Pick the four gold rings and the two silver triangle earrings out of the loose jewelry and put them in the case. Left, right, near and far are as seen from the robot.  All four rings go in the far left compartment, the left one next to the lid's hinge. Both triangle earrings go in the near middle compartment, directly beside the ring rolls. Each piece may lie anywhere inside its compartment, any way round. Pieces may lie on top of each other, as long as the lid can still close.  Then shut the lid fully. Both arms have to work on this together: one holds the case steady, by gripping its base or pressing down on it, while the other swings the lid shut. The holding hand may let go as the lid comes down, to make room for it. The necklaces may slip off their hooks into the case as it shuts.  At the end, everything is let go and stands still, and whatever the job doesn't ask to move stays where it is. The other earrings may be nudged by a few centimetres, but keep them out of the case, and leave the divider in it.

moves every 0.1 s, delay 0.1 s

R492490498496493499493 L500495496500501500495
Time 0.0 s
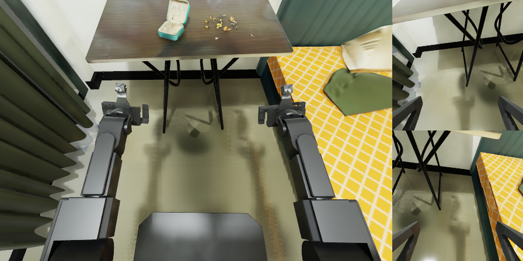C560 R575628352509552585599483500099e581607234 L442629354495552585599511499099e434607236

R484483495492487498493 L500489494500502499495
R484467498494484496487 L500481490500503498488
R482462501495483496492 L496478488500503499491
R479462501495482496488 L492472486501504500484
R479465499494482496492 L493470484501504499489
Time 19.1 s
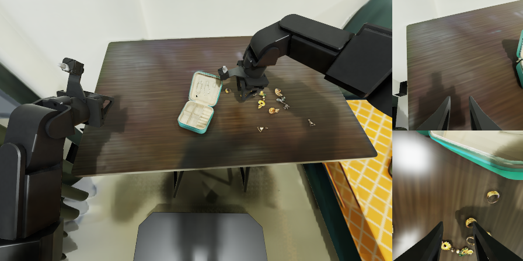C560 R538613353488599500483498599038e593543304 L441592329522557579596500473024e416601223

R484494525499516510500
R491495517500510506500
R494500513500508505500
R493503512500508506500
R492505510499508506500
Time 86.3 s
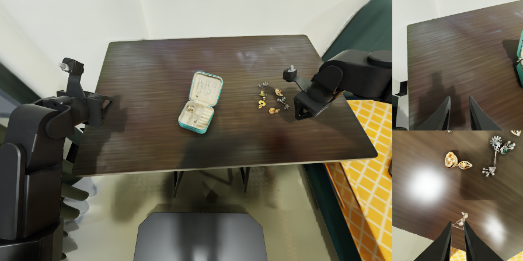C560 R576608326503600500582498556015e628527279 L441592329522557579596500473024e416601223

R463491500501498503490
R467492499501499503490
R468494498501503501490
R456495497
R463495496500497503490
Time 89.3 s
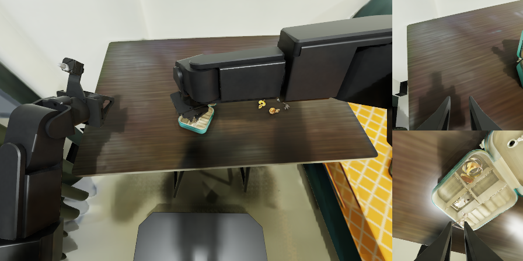C560 R497609324499600501591500541015e566538313 L441592329522557579596500473024e415601223

R497507500499501499490
R497506501
R497505502
R499504501
R501502501
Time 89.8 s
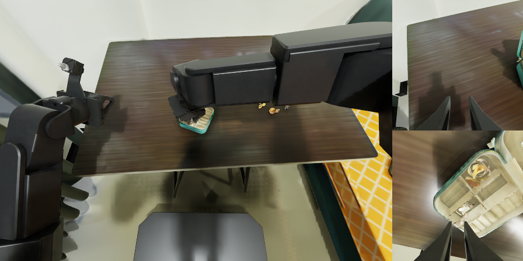C560 R496613324500600500592500540015e564540313 L441592329522557579596500473024e415601223

hold
hold
hold
R500499502
R501499502
R501499502
hold
R500499502
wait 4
R502500502
R503500504501500501490
R503500503
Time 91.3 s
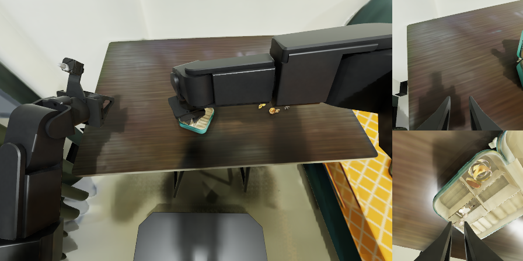C560 R496613324500600500591500541015e563540312 L441592329522557579596500473024e415601223

R503500502
R503501501
R502501501
R502501501
R502502501
R502501501
R502501501
R502501501
R502501501
R502502500500501500514
R502502500500500500505
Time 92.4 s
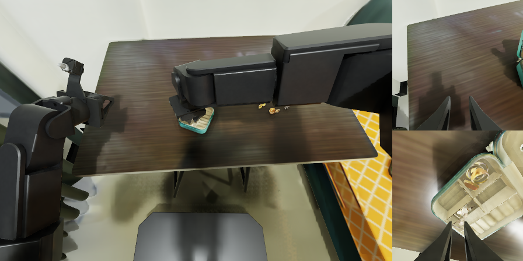C560 R496613325499600501591500541016e564540312 L441592329522557579596500473024e415601223

R501502499
R500502499
R500501498
hold
hold
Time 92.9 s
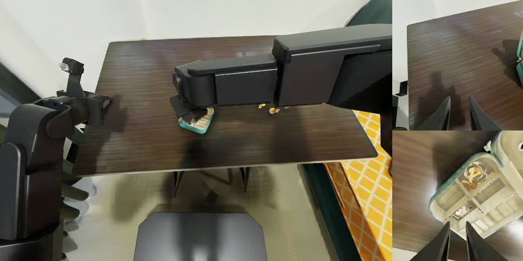C560 R497614325499600501591500540020e565540312 L441592329522557579596500473024e415601223

R499493499
R499486499
R506475507501496502494
R511465515503492505494
R513467519504495504500
R516471518504495504494 L506503499499500500496
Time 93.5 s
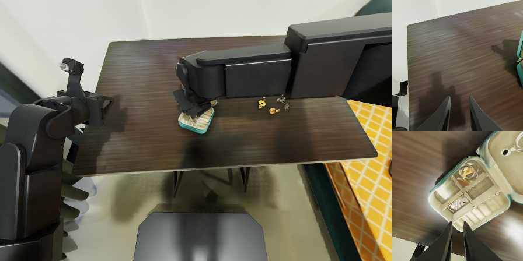C560 R500607327497600502589502545014e570536312 L441592329522557579596500473024e416601223

R514473515503491505494 L513505499
R520468521504491506500 L519506498
R517474520504496504500 L519504498
R514477520504495504493 L522505497500502499500
R511478520503489506493 L525508496
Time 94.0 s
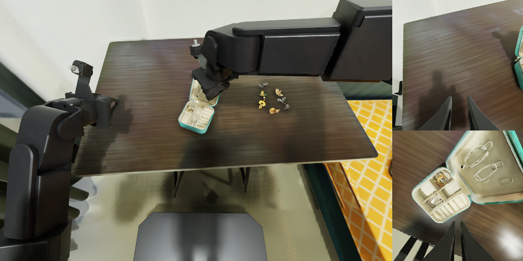C560 R509598335490599505583506556003e584528310 L445594329521558579596501474020e419603223

R519473531505491506500 L534510495499502499500
R521478531505498504500 L527508495
R517483531504497504500 L526506496
R512487532504492505500 L527508496499501500500
R516485541505493506500 L537511494498502498500
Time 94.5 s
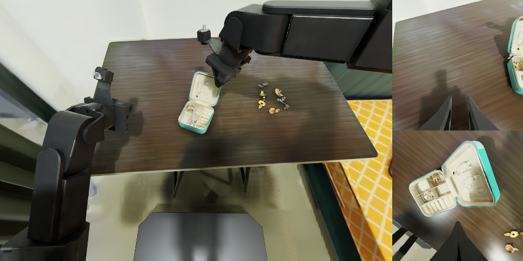C560 R515593343480598505570511571000e592524307 L455598328520559578596503473020e425605223

R518485536504498503500 L527507495
R516490537505497504500 L527508495
R509494538505491506500 L530510495499501499500
R513497542504494506500 L538512494498502498500
R507508537505493506500 L537513495
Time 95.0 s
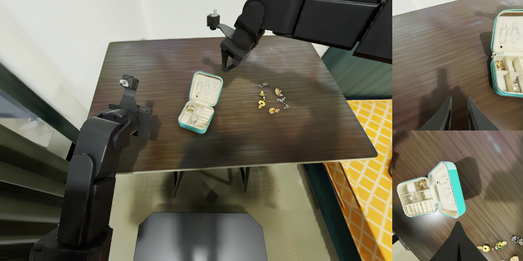C560 R522591357470595506556513582000e594524307 L467601326521560577596502472020e434608222

R497515526505491506500 L535514495498502498500
R493521516502492505500 L533515494497502498500
R495514509500496503500 L520510496
R496510506501498502500 L515508497
R492509503502497503500 L512507498
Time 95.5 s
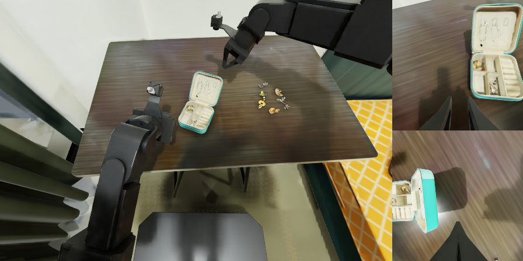C560 R522597366461592507544512589000e589528309 L479605325522560576596502471020e443610221

R490513499501496502500 L513508497e501501502
R490512498500496501500 L513507497e499500503
R491508499 L510506497498502501500
R492507501501498501500e494509501 L506505499
R492508500501497502500e494510501 L505504500
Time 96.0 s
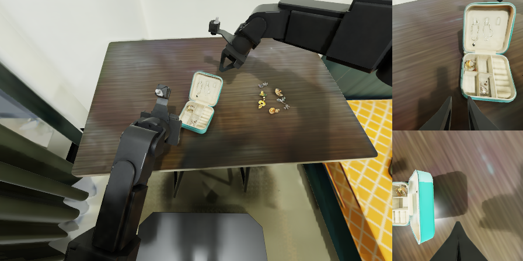C560 R520601367459591507539511591000e587530309 L484606324523561576596500470020e444610222

R491508499500498503500 L507505499
R492504501 L506505499
R492500501 L505504499e497500502
R493499500 L504503500e497500502
R494499500 L504503499
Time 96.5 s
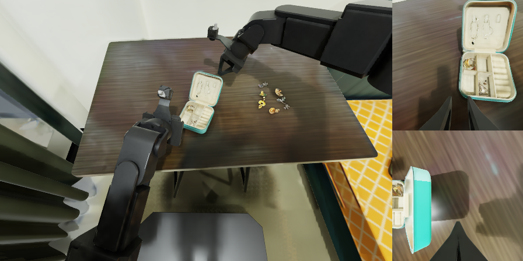C560 R519604366457590506537511592000e586533309 L485607324523562575596500471020e444610222

R494499500 L502503500
R494499500 L502503500
R494499500 L501502500
R495499500
R497499500
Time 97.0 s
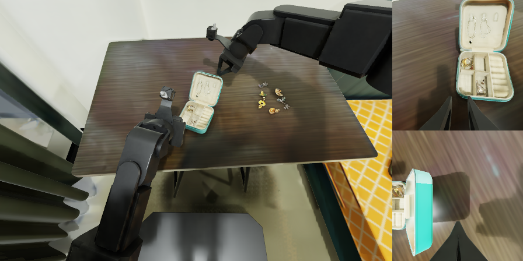C560 R518604366457590506536511592000e585533309 L486608323523562575595500470020e444610222

hold
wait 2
R499500499 L503505511
R499500498 L505508520500501500500
R499500498 L504508518
R499501497 L504508514
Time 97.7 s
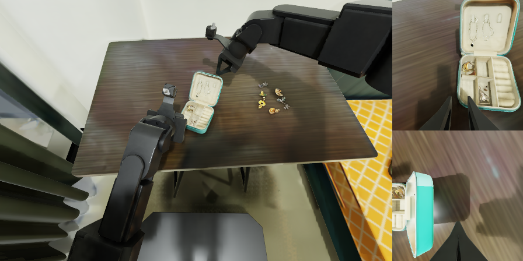C560 R518604367457590506537511592000e585533309 L486609328523562575595501470020e444610226

R499501497500499501500 L505509512
R499500496 L506509513
R500500496 L505506510e496499511
R499500496 L505505507e495499508
R499500495 L506505505
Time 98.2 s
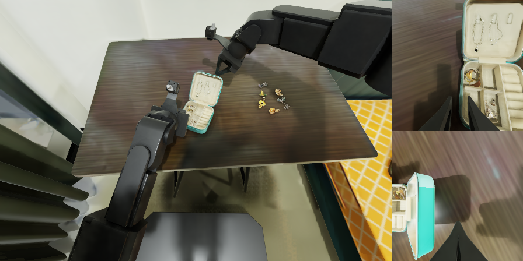C560 R517604366456590506536511592000e585533309 L488613333523562575595501470020e445610230

R500500496 L500506506
R501500496 L500506505
R501500496 L500505505
R501500496 L501504505
R502500496 L501503503
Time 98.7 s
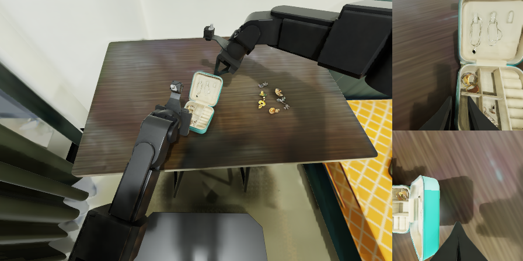C560 R516604365456589506536511593000e585533309 L489615335524562575595501469020e444610233

R502501496 Le494499503
R503501497 Le494499503
R503501497
R503500498 L498499501501500499479
R503500498 L499499501501500499479
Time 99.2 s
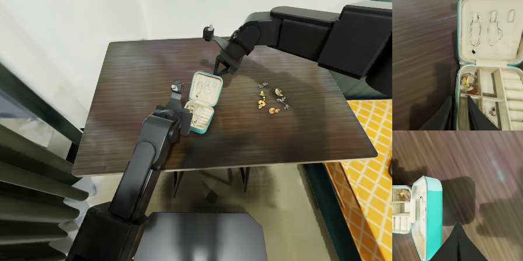C560 R516604365456589506536511593000e585533309 L490615336524562575595500469014e443609234

R503500499 L498501500500500500493
L498501500
L498500500
hold
hold
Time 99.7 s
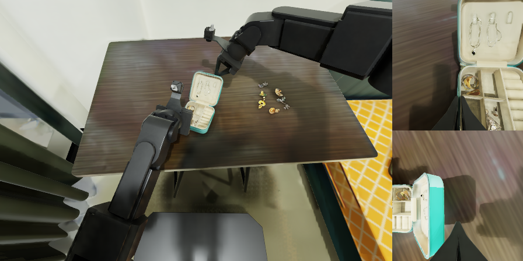C560 R516604364456589506536511593000e587533309 L490615336525561575595500469004e443609234

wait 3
R498496493
R495491486
R491485480
R488481479
R486482476500497501500
R484486472500496501500
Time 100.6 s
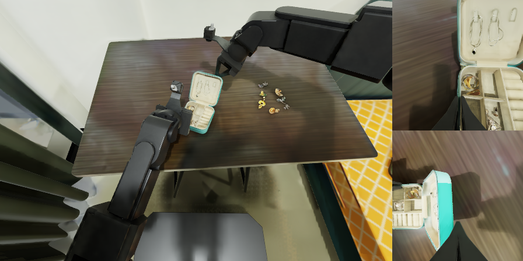C560 R516600359457590508539511591000e592533307 L490615336525561575595500469004e443609234

R482489469500496501500
R481490467500496501500
R484495469499497501500e507507496
R488499471e506510495
R489505474
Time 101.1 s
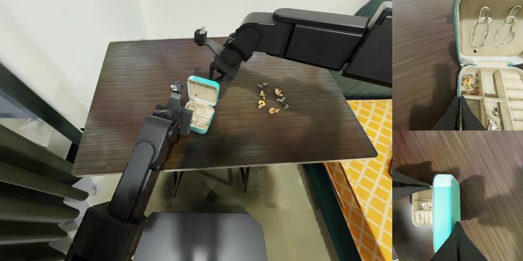C560 R510596346457590507537511592000e595532305 L490615336525561575595500469004e443609234

R490506475
R491505480 L500501500500500500514e496499503
R493506482 L500501500500500500510e495499503
R495507485 L499497496500501501508
R495508486 L500493492
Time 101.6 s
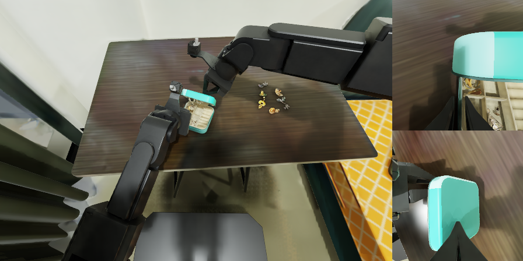C560 R506597338456590506537511592000e596536304 L489616336524562575595500469014e441609233

R496509486 L497488484
R496511486 L495485477
R496513486 L493485471501500499506
R497515486 L492484470501500499506
R496515487 L488486468501500499510
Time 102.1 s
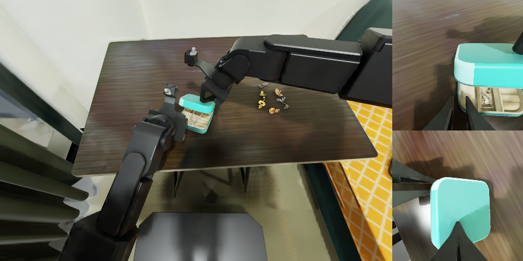C560 R504600333455589507537511592000e596539303 L486611327524563574595500469017e439609228

R496514487 L484488469502499499507
R497510491 L488492480501499500505
R497510492 L489494484501499500508
R497509494 L490493485501500499507
R497511493 L487494482
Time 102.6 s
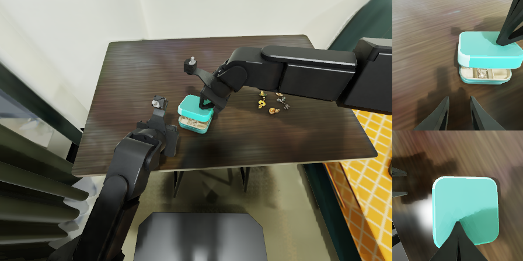C560 R503604330455589507537511592000e596542303 L482607316524562575595500469029e434608217

R497509493e498508499 L490497488
R496507494e497508499 L494496491501499499505
R495506494 L495497491501499499505
R494502498 L493498489
R494502498 L493498491
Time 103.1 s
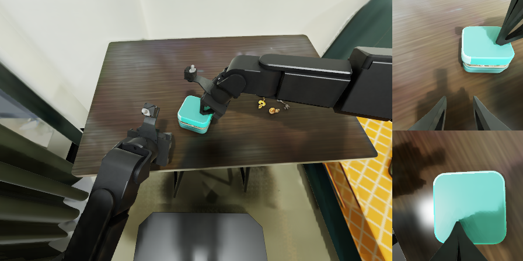C560 R504608328457590506537512592000e596544302 L478606310524562575595500469034e430606211

R494502498 L494497493
R494505497 L495498493
R494507498 L495498493
R495508498 L495499494
R496506498 L497499497
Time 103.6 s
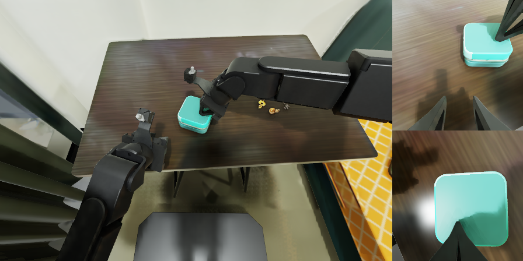C560 R503609328456590506537511592000e596545302 L476606307524562575595500469035e428605207

R495505498 L498498499
R495504498 L498498499
R495504498 L499498499
R495504498 L499499499
R496504499
R498504499
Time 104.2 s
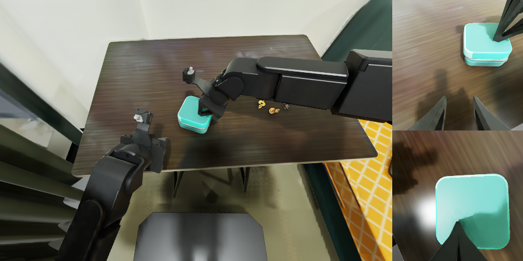C560 R502609328456589506536511593000e596545302 L476606306524562575595500469035e428604207

R500503499
R501503499
R501503499
R501503499
R501503499
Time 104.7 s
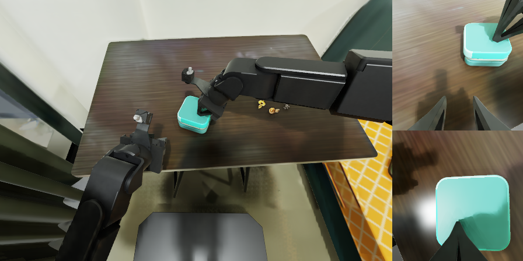C560 R502609328456589506536512593000e595545302 L476606306524562575595500469035e428604206

R501503499
R501503499
R501503499
R501503499
R501503499
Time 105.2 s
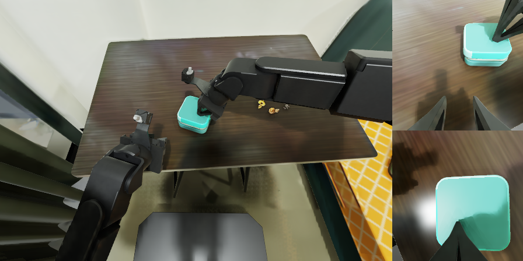C560 R502609328455589506536512593000e595545302 L476606306524562575595500469035e428604206

R501503499
R502493498500500500514
R503483498500500500506
R514471493500500500516
R525461490502500501510
R537456489504500501523
R539454489504500502516
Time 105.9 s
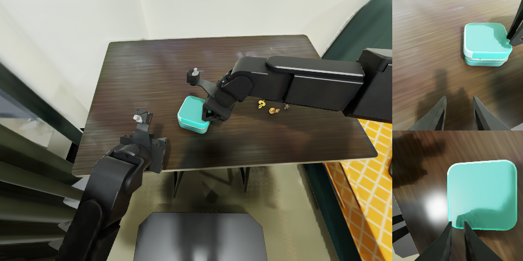C560 R508605322458591503536514592018e601543299 L476606306524562575595500469035e428604206

R530461489503499502518e537483478
R524467491503499502510e529488481
R510476497503500503506
R504485498502500502500
R500489501
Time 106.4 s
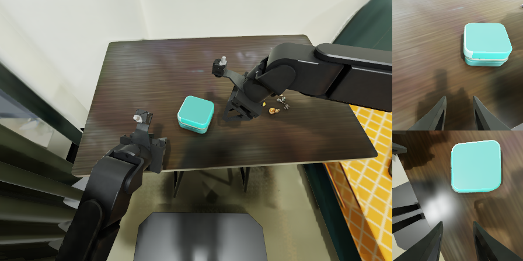C560 R520595318457590505536513592039e614538292 L476606306524562575595500469035e428604206

R500489501
R500489501
R500489501
R502491502
R502494502
R502496503
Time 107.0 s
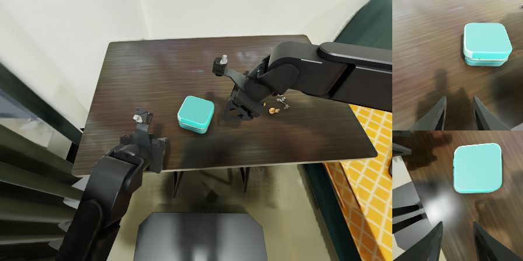C560 R520593317456590505536513593039e614537291 L476606306524562575595500469035e428604206

R500496502
R500498502
hold
hold
hold
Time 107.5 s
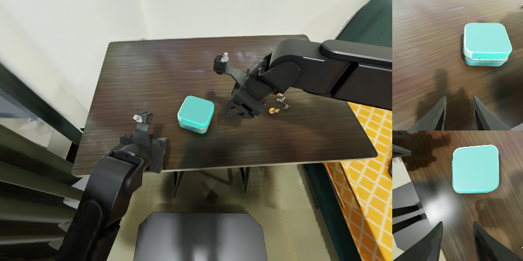C560 R520592318456590506536512593039e615537291 L476606306524562575595500469035e428604206

hold
hold
hold
hold
hold
